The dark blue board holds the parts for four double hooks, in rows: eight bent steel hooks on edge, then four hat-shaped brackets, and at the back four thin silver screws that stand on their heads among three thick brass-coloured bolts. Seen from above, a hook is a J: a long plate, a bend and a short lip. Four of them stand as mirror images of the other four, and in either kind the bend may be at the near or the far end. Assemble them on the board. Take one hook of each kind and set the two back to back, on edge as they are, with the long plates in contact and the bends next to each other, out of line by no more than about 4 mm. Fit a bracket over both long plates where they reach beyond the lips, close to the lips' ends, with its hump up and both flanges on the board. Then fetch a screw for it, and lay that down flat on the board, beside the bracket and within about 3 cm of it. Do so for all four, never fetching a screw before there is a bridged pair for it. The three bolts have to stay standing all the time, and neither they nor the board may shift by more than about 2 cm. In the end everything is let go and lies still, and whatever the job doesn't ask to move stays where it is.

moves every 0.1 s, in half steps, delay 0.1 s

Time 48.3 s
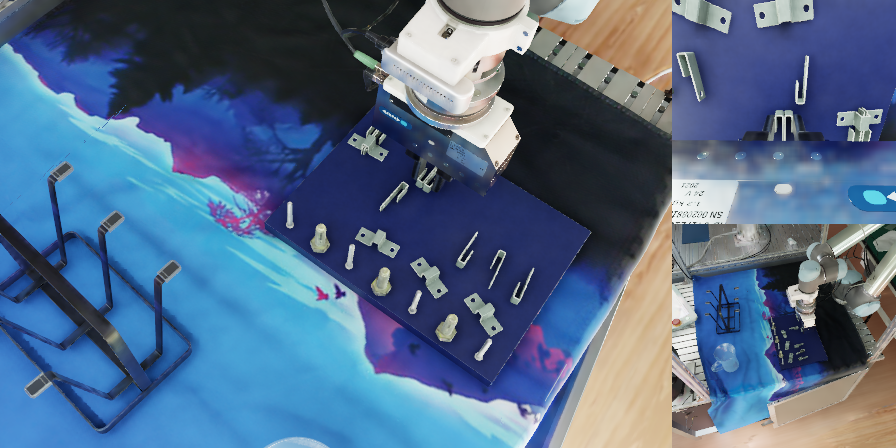C560 R537675364500600500579500439020

R500502500500500500494
R500500500500500500494
R500500503501500498514
R500500503501500498510
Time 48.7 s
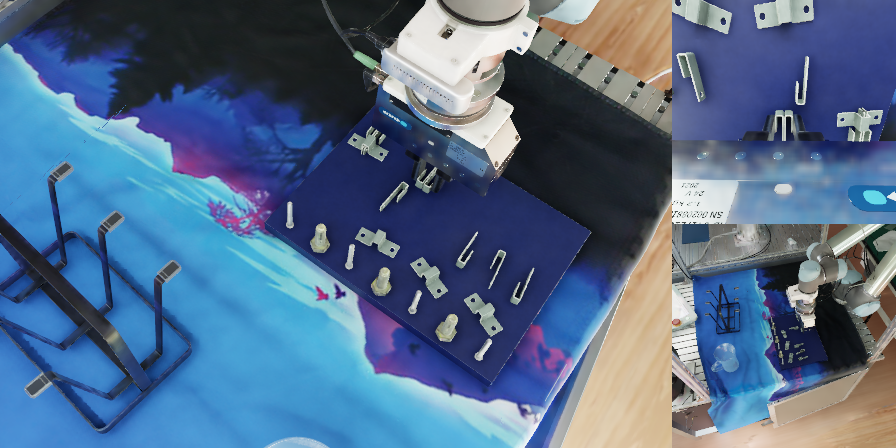C560 R537675364500600500579500439021

R500498500500500500505
hold
hold
hold
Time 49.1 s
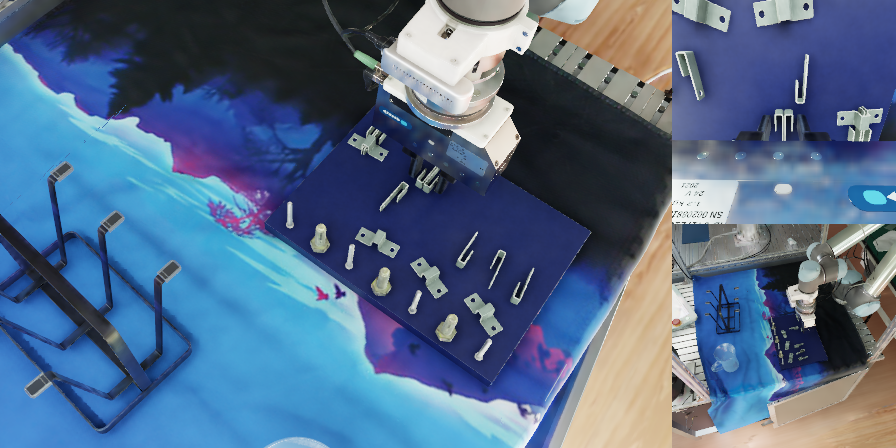C560 R537675364500600500579500439029

hold
R500494500
R500486500
R500478500
R500474500
R492478491500498500491
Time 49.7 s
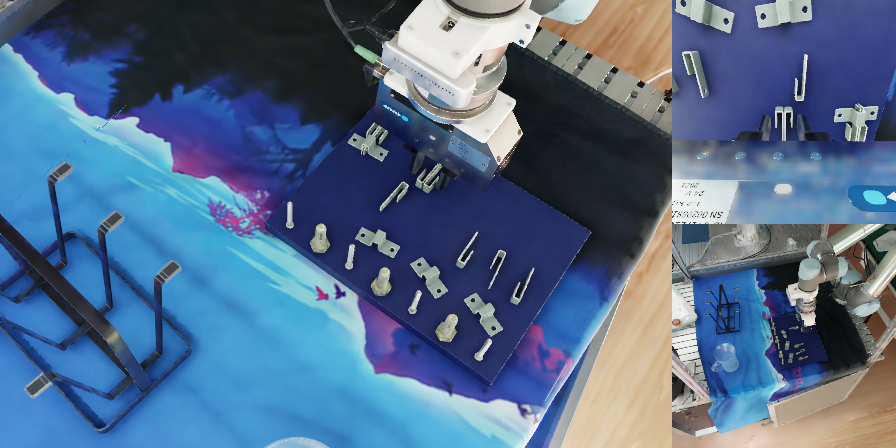C560 R537672364500600500579500439029

R484484482500496500491
R464492455500492500495
R451498437500488500500
R440500422500484500500
